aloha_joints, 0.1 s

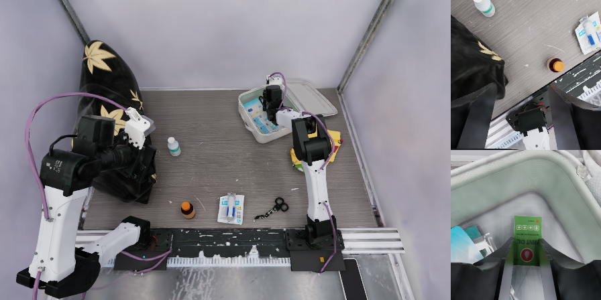R joints 13 138 97 11 17 4, 625 -211 37, 87 -10 -48, -6 -99 9, 30. L joints -16 55 90 -85 12 14, 153 236 324, 54 -37 -75, -57 -82 -1, 64. Camera -178 -10 947, 51 2 -86, 0 -100 -2
[-0.286, 0.965, 1.565, -1.484, 0.202, 0.252, 0.71, 0.223, 2.413, 1.700, 0.187, 0.299, 0.062, 0.33]

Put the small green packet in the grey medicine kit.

[-0.286, 0.965, 1.565, -1.484, 0.202, 0.252, 0.72, 0.221, 2.413, 1.694, 0.186, 0.301, 0.063, 0.00]
